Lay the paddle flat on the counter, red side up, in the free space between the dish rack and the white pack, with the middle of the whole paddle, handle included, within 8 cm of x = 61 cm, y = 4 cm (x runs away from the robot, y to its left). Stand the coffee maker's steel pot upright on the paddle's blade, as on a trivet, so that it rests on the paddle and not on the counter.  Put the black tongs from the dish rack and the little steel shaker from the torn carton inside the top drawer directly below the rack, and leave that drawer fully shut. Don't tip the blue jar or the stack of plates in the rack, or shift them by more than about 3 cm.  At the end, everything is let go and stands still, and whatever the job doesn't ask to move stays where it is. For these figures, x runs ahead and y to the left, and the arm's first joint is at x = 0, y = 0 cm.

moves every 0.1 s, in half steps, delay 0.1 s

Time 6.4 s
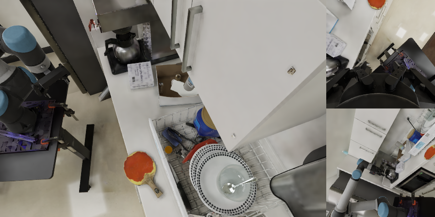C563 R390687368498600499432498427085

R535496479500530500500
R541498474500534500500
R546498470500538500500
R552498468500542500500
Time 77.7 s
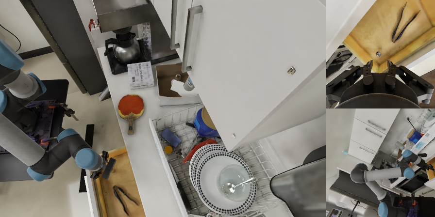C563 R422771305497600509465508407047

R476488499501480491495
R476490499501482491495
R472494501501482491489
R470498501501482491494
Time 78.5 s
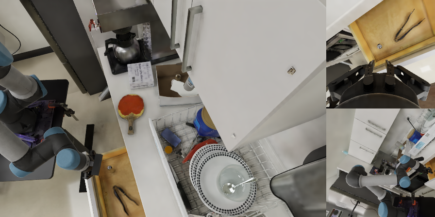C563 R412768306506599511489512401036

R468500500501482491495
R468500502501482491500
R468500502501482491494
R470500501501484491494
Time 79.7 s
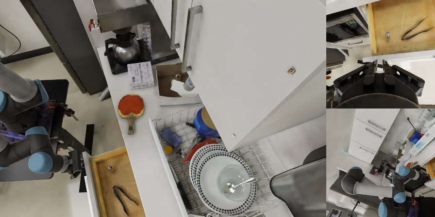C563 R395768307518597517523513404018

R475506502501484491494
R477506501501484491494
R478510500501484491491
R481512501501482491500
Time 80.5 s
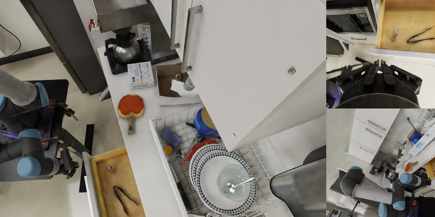C563 R388772307524594522544510411009

R494528502501484491500
R496530502501484491500
R499532503502484490500
R499534503503482492500
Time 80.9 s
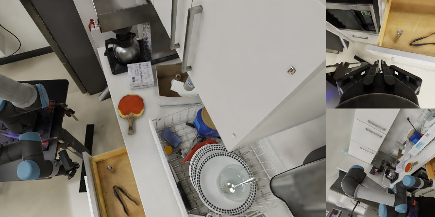C563 R387777308527593525554507416009

R501536502501484493500
R500534500501484493500
R502534499501484491500
R500534500501484491500
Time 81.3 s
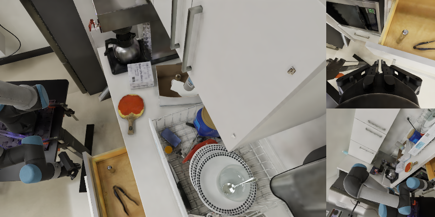C563 R387782308529591529562505422009

R503536501501484491500
R500534500501484493500
R502534499501484493500
R502532499501484493500
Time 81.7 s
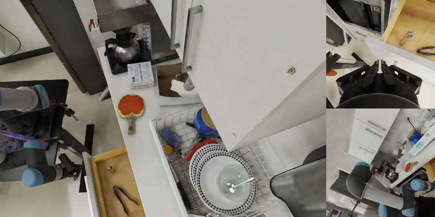C563 R387788308530590533570502429009

R512524502501488493500
R518516506500492496500
R523508508
R524506510
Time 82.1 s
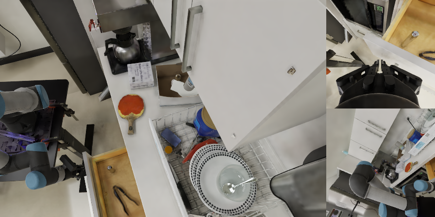C563 R389792309531588535575500434009

R525504509
R525504509
R528502510
R531502513
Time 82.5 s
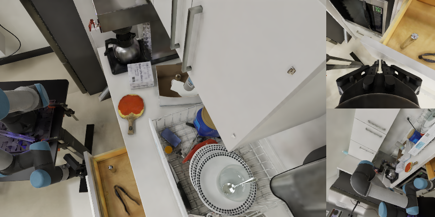C563 R393792310531588535575500434008

R534502514
R534504514
R533504512
R533504512
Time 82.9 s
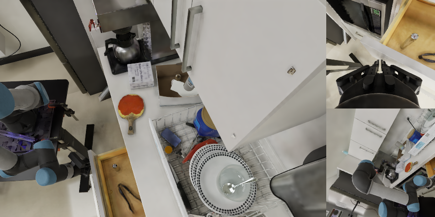C563 R399792312531588535575500434008

R534502514
R531502513
R531502513
R533504512502500499500
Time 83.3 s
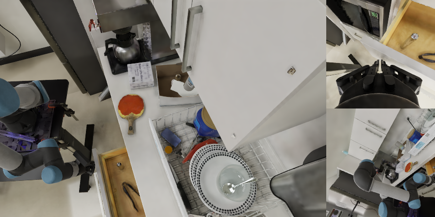C563 R404792314531588535575500434008

R534504514
R534502514503500497500
R534502514
R534502514
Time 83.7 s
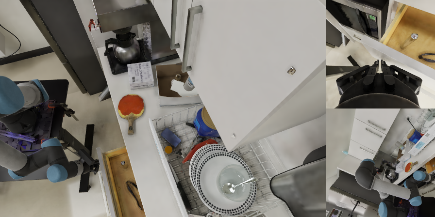C563 R410792316532588536575500434008

R534504514
R531504513504498498500
R534504514507498495500
R532504515508500494500
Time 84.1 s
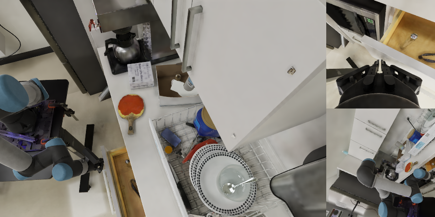C563 R415792318533587537575500434008

R535504516508500492500
R534504514508500492500
R534504514510498492500
R532504515510500492500
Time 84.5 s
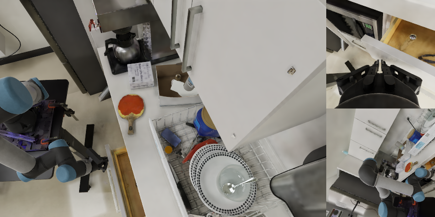C563 R421793320537584541575500434008

R535504516510500492500
R532504515508500492500
R532504515508498494500
R532504515508498494500
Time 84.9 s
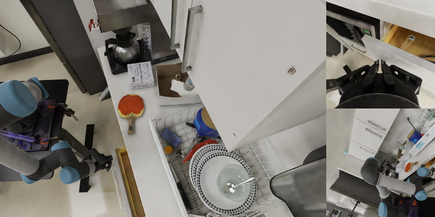C563 R426793322541579545575500434008

R535506516510498492500
R535506516510500492500
R532504515510500492500
R532504515508500494500
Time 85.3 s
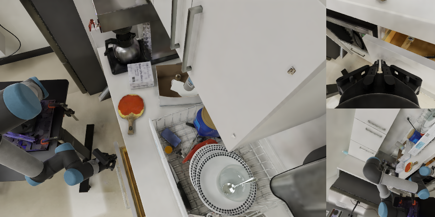C563 R432793324544575550575500434008

R532504515510498492500
R533504517508498492500
R532504515508498494500
R530504516507500495500
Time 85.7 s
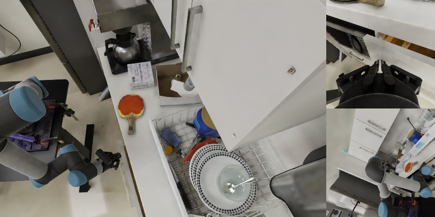C563 R438793326548570554575500434008

R529504514505500496500
R526504515505500496500
R524504512
R522504511506498498500
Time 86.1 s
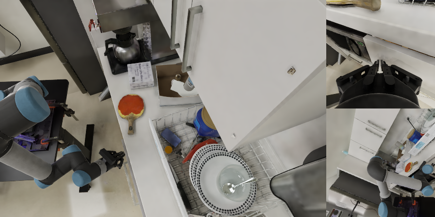C563 R443793328549567556575500434008

R520504511
R518504512503500497500
R515504511
R515504509503500497500
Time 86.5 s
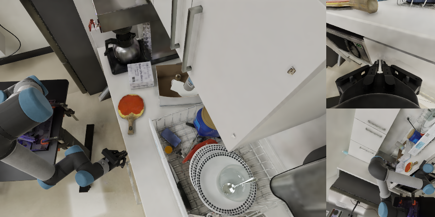C563 R446793329550565557575500434008

R514504507
R512504508
R512504508502498499500
R510504509
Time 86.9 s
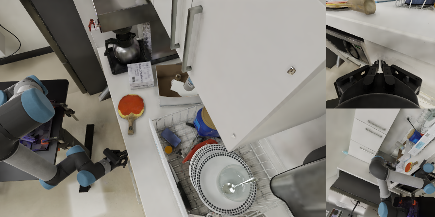C563 R448793330551564557575500434008

R509504507504500498500
R507504506
R507504506
R507504506
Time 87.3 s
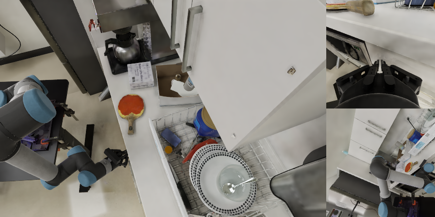C563 R449793330551563558575500434008

R507504506
R507504506
R507504506
R507504506
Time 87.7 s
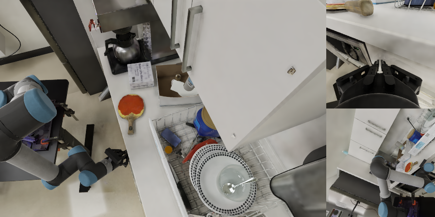C563 R450793330551563558575500434008

R507504506
R507504506
R507504506
R507504506
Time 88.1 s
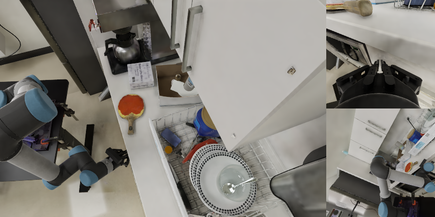C563 R451793331551563558575500434008

R507504506
R508504508
R505504507
R503504507
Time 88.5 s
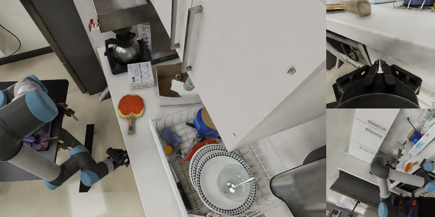C563 R452793331551563558575500433008

R502504506
R502504506
R502504506
R500502506
hold
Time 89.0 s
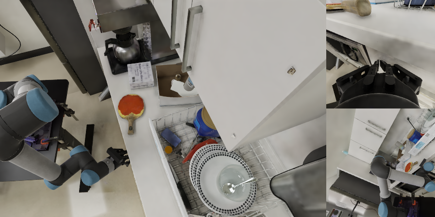C563 R452794331551563558575500434008

hold
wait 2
R490500496
R480500493
R474498489
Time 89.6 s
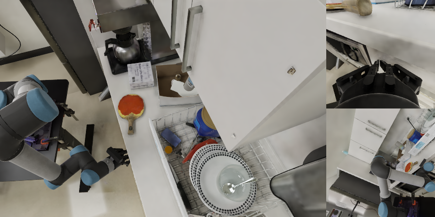C563 R451794332551563559575501434008

R474496489
R475490487498500501507
R478486488497500499507
R480480489499500498517
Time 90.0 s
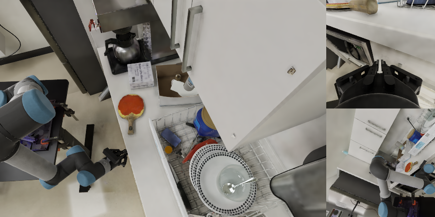C563 R447793331551563559575501434012

R481478491500500500511
R481472491500502500540
R481470491498502501534
R481468491499502498532
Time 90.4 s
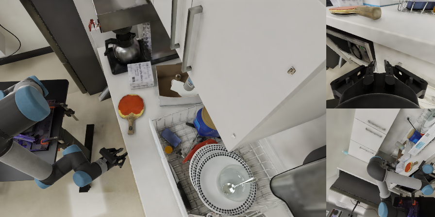C563 R444790330551563559575501434034

R480468489500500500520
R480470489500500500509
R485476491
R492486492
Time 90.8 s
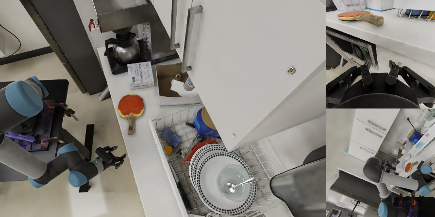C563 R440785329551563559576501435060

R498494494
R498498494
R498498494
R498498494
R498498494
R498498496
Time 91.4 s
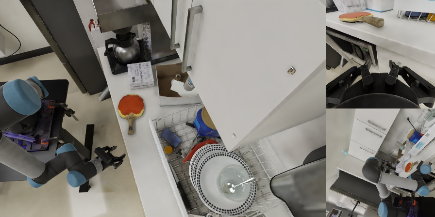C563 R440784329551563559576501434060

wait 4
R497488508498502501500
R491456530497504503500
R480414560494508507500
R466384590492512508500
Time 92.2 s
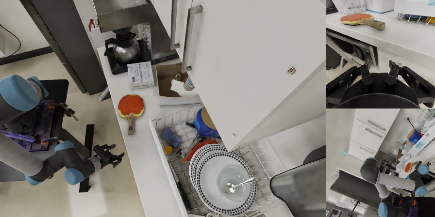C563 R438779332551564557574501433060

R451374611492516508500
R439382620492518508500
R435400615493518505500
R442426595494514502500
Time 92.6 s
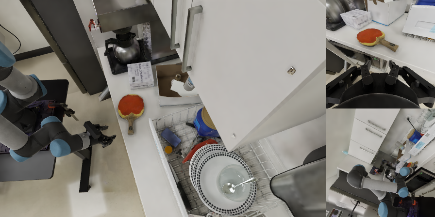C563 R429758351553569549567501426060

R459454564496508502500
R483480531
R498496510
hold
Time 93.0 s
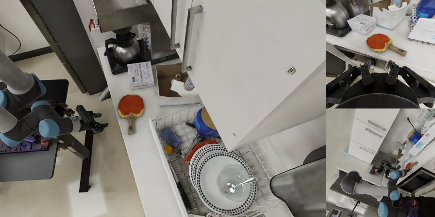C563 R422750362555571544563500422060

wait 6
R500502506
R501506519497498503500
R503514540490498508500
R506520560483496511500
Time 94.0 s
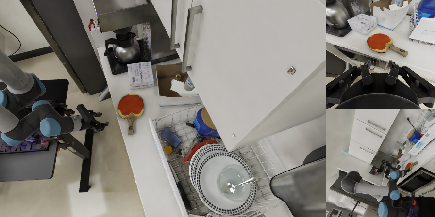C563 R423750364554572544563500423060

R509522579479496511500
R508520594476498510500
R510512604474502504500
R509502615473506498500
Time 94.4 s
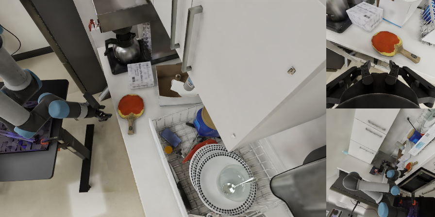C563 R424754381548582532565492424060

R508490624476508488500
R502476636482512482500
R493462641487514473500
R483450643496516469500
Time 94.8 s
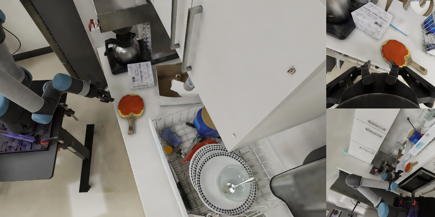C563 R425751402556581519559477423060

R469442640505514465500
R457438632513514464500
R448438621519512466500
R445442603523510471500
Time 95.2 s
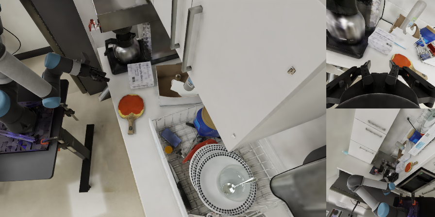C563 R419740427574565515545468417060

R449450582523508477500
R457462559519506483500
R471478536512504488500
R487490516505500496500
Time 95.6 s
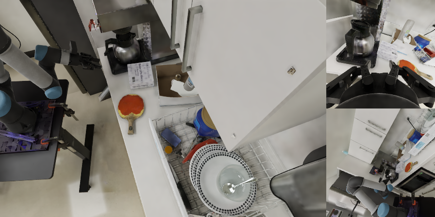C563 R411732441583552519537474411060

R497498503
hold
hold
hold
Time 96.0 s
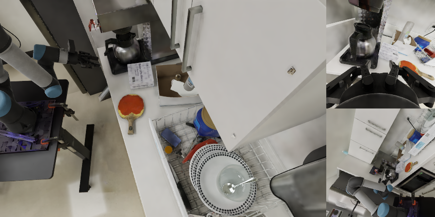C563 R410731443584551520537475411060

R507494534510502492500
R512484618534506477500
R495484692561508468500
R473492682558504474500
R474502595534502488500
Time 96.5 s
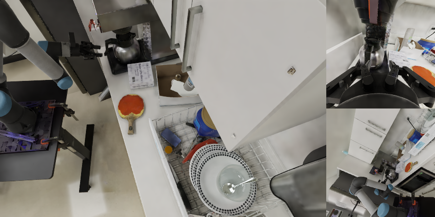C563 R409728469591530529531497405060

R491502525509500496500
hold
hold
hold
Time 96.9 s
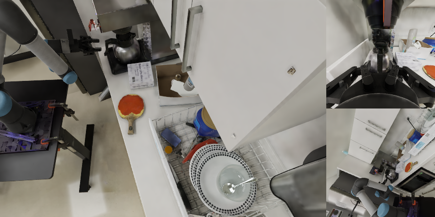C563 R408729473591527530531500405060

hold
R512500504
R523500508
R531500511498502501500
R531500511
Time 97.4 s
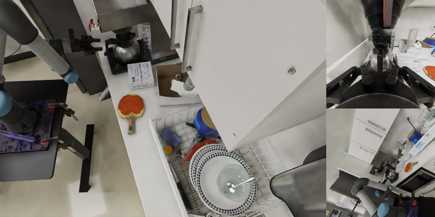C563 R410728474591527530531500405060

R532500510
R532498510500502500500
R532500510
R528500510
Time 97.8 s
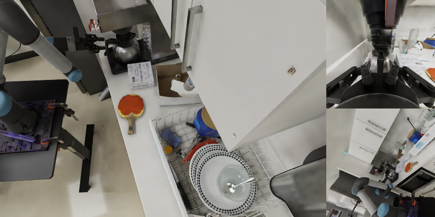C563 R416728476592528529530500405060

R529502507500502500492
R529500507500502500492
R532502509500502500493
R529502507
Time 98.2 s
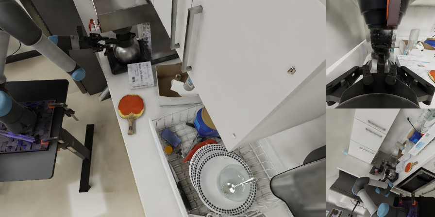C563 R421728478592527528529500404052

R526502506
R524500505
R522502506
R517502504
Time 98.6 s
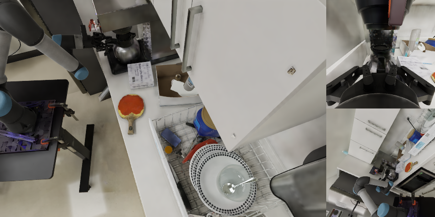C563 R426728479592527528529500404052

R514502503500500500491
R514502503500500500491
R516502502500500500492
R512502502
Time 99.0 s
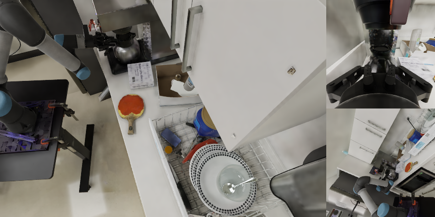C563 R428728480592527528529500404043

R506500500500500500460
R502502499500500500460
R502502499498500501460
R500502500498500501474
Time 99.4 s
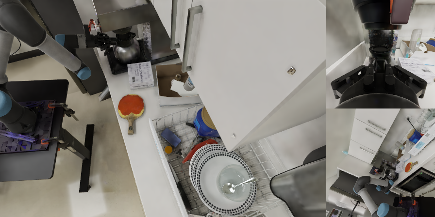C563 R429728480592527528529500404025

R500502500498500501478
R500502500500500500478
R498502501500500500478
hold
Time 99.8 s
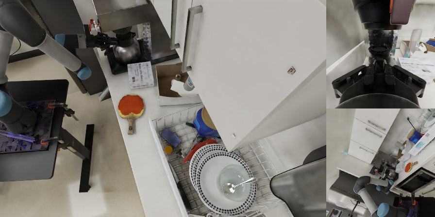C563 R429728480592527528529500404023

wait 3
R500494500
R500486500
R500480500
R500474500
R500472500
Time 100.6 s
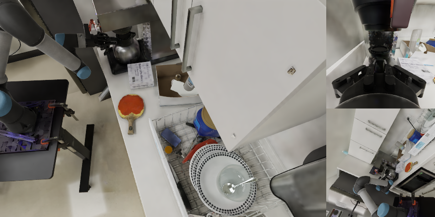C563 R429727480592528527529499404023

R500468500
R500474500
R500480500
R500486500
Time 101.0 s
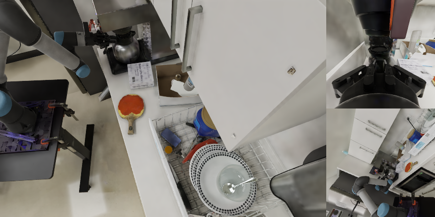C563 R429725480592529527529499404023

R500486500
R500490500
R500492500
R500494500
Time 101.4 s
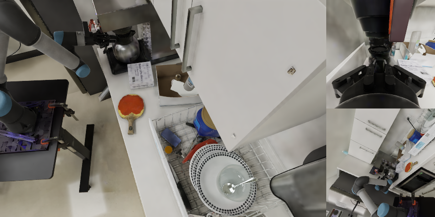C563 R429723480592528527529500404023

hold
hold
hold
R487500501
R476498499
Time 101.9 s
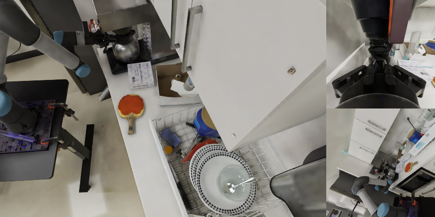C563 R429723480592527527529500404023

R467498499
R469496498
R467496499
R467496499
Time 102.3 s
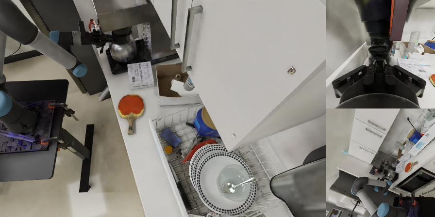C563 R424723480592527527529500404023

R467498499
R470498500
R471498497
R471496497
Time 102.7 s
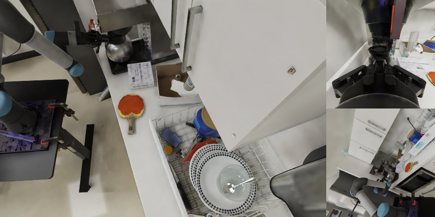C563 R418722479592527527529500404023

R472496494
R473496492
R476498488
R478498488
